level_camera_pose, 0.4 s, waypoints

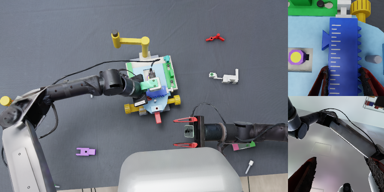R 109 797 96, -98 -21 -4, 0 19 -98, 63. L 14 918 257, 49 86 10, 18 0 -98, 40. Camera 1035, 0 97 26, 100 0 0
R527699274402479496500519402063 L504730314549586510518500402040

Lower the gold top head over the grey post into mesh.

R527699274402479495500519402063 L503729314549587509518500402056
